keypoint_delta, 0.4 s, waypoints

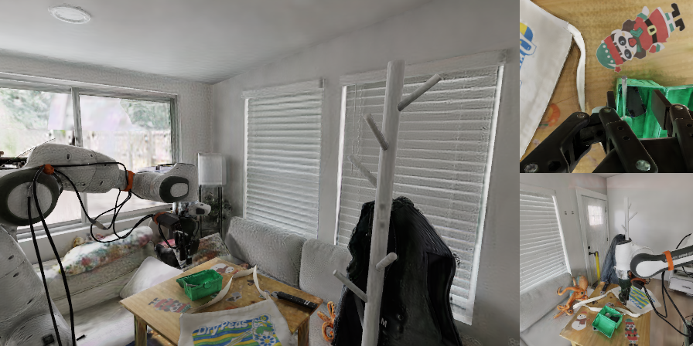R -260 447 957, -2 100 -2, -72 0 70, 39. Camera 623, 0 13 99, 100 -2 0

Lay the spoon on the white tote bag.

R499550507496500515512499494
